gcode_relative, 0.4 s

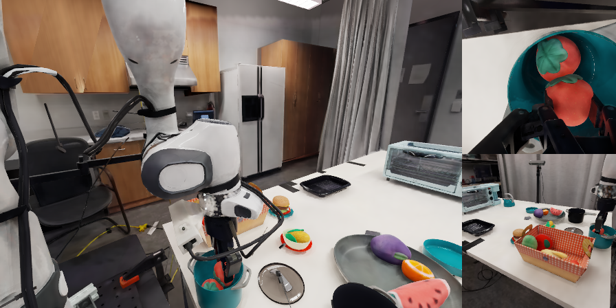R 319 -30 65, 1 0 -100, 25 97 0, 39. Camera 120 -323 440, 60 76 -26, 78 -63 -3

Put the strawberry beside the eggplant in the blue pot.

G91 G1 X0.2 Y-0.1 Z-0.6 A0.0 B0.0 C0.0 S0.0
